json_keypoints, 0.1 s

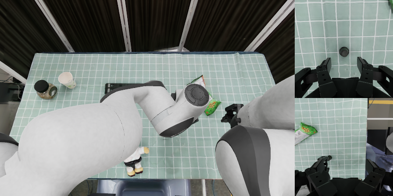R 329 -258 316, -2 0 -100, -100 1 2, 85. L 418 -148 96, 0 0 -100, 2 -100 0, 53. Camera 239 -25 839, 37 2 -93, 3 -100 -1
{"right": {"points": [331.7, -258.8, 435.5, 381.7, -258.7, 314.5, 276.8, -257.8, 316.7]}, "left": {"points": [417.9, -147.6, 216.1, 418.8, -184.2, 96.2, 417.6, -111.7, 96.0]}}

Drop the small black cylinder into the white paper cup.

{"left": {"points": [418.6, -148.6, 215.6, 419.6, -185.2, 95.7, 418.3, -112.9, 95.5]}}
